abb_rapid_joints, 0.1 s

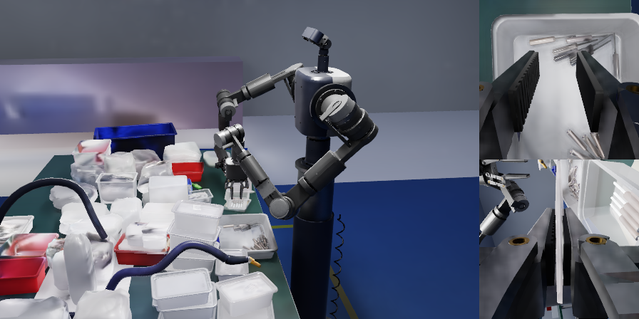R joints -26 85 -113 -65 -93 104 -92, 350 -262 135, -14 98 -14, -2 -15 -99, 4. L joints 46 93 -53 -95 134 -112 -147, 356 78 182, -1 -37 -93, -100 4 0, 29. Camera 523 1775 962, -10 -93 -34, -99 11 0
T_ROB_R: MoveAbsJ [-26.3,84.9,-112.6,-65.2,-93.3,104.1,-92.4], vmax, fine, tool0;
T_ROB_R: g_MoveTo 3.9;
T_ROB_L: MoveAbsJ [46.0,93.3,-52.6,-95.1,134.4,-112.2,-146.7], vmax, fine, tool0;
T_ROB_L: g_MoveTo 29.1;

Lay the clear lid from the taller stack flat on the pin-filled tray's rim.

T_ROB_R: MoveAbsJ [-26.6,84.6,-112.7,-64.6,-93.6,104.2,-92.2], vmax, fine, tool0;
T_ROB_R: g_MoveTo 0.0;
T_ROB_L: g_MoveTo 31.1;
